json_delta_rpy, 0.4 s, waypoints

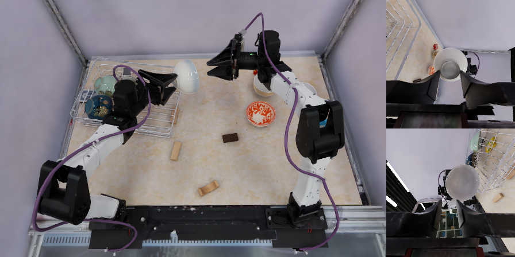R 427 -24 305, 15 99 -7, -7 -6 -100, 38. L 397 110 267, 84 -51 -17, 11 -15 98, 54. Camera -162 16 957, 48 3 -88, 0 -100 -3

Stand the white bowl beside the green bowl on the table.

{"right": {"position": {"x": 2.1, "y": -4.6, "z": 20.7}, "rotation": {"roll": 2.1, "pitch": -2.8, "yaw": 1.6}, "grip": 0.45}, "left": {"position": {"x": -13.0, "y": -14.5, "z": 8.4}, "rotation": {"roll": -3.6, "pitch": -2.5, "yaw": -3.4}, "grip": 0.16}}
